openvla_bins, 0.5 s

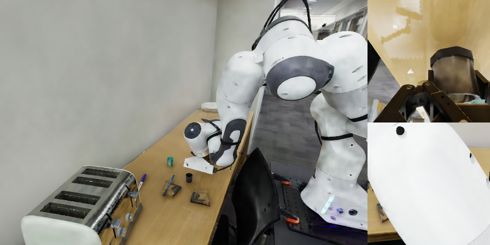R 129 200 1005, 28 50 82, -90 -16 41, 56. Camera 607, 2 -93 -37

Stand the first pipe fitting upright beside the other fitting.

128 128 128 128 128 128 46
